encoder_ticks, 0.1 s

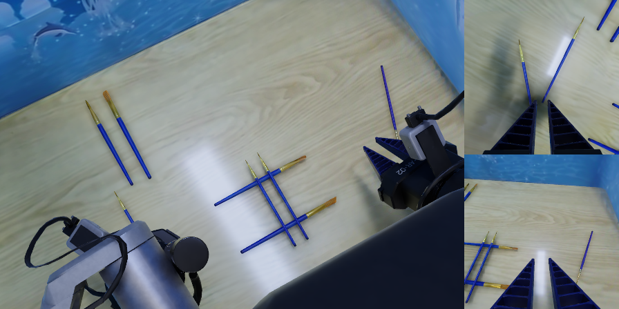R joints 43 -31 3 -138 -19 29 -84, 267 -279 111, 81 12 -57, 14 -99 -1, 23. L joints -47 40 -68 -120 36 94 -25, 279 104 51, 24 7 -97, 50 -87 6, 18. Camera 149 30 874, 26 -14 -95, -48 -88 0
2537,1691,2085,474,1830,2373,1095,23,1509,2506,1280,683,2461,3114,1763,18

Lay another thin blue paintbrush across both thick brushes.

2537,1691,2085,474,1830,2373,1095,22,1497,2524,1259,685,2468,3104,1728,18
